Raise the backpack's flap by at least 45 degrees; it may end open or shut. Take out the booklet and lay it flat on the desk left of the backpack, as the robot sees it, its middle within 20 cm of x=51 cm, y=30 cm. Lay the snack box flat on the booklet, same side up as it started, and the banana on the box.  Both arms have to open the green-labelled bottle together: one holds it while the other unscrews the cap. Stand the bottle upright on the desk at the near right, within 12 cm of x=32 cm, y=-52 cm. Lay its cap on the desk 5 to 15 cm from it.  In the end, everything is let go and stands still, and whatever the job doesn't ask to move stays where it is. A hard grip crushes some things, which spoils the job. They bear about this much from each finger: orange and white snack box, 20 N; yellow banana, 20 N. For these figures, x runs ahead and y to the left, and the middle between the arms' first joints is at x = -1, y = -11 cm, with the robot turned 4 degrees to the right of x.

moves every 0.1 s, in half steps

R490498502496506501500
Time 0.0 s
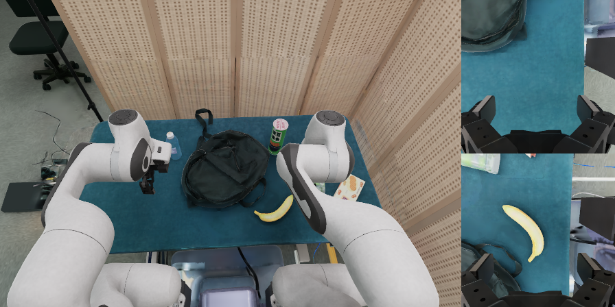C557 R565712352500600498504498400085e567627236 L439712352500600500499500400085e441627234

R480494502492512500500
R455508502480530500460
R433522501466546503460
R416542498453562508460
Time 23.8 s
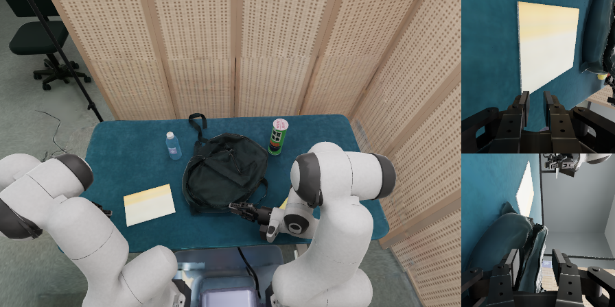C557 R506763351406517531484401505035e566633316 L379770344580559511556420520017e400642308

L501484504
L501490504
L500496502
hold
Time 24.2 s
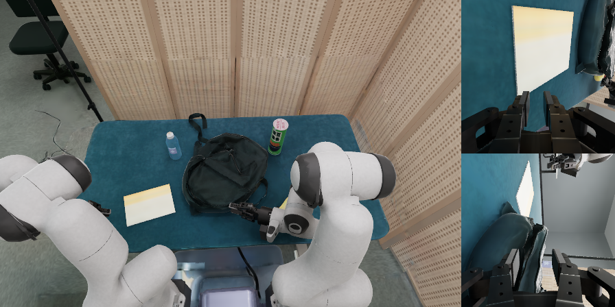C557 R505763351406517531484401505035e566633316 L378768345580558512556419519017e400641306

L504504499
L504504499
L504504499
L502504498
L502504498
L502504498
L502504498
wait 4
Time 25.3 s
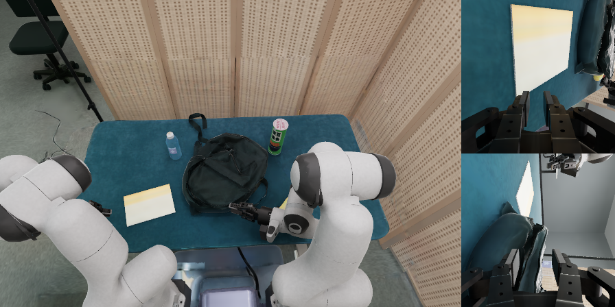C557 R505763351406517531484401505035e566633316 L379768345581558512555419519017e400641306

R492506493499502496465
R483512487496504493465
R459526470494510483468
R436538451490514475478
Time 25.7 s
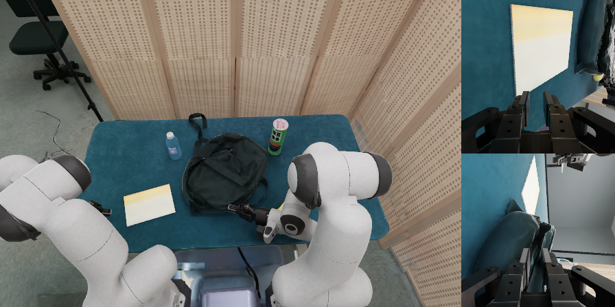C557 R504766351408521534481402508013e564633316 L379768345581558512555419519017e400641306

R415544449490512472487
R406542455492510471500
R409538477494510473500
R413538497495510477500
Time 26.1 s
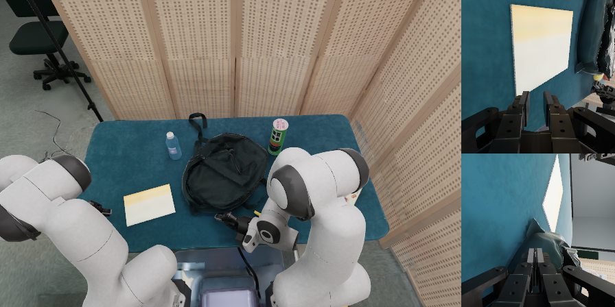C557 R489774344416537539467407518001e552633313 L379768345581558512555419519017e400641306

R430530516496508482500
R442526527499504486499
R459522538500502490499
R471520543501502494499
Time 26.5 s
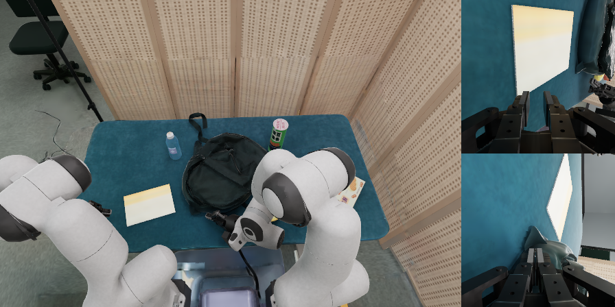C557 R480776346419543541462410520001e547633312 L379768345580558512555419520017e400641306

R475518546
R476516548
R479514544
R480514541
